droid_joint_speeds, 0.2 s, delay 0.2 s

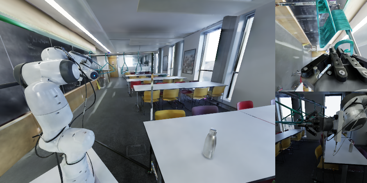R joints 36 -8 20 -109 122 147 -28, 628 -337 679, 99 -11 8, -9 -6 99, 8. Camera -514 35 732, 65 -70 -28, -74 -67 -3

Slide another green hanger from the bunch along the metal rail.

[-0.05, -0.01, -0.06, -0.07, -0.02, -0.12, -0.02, 1.00]
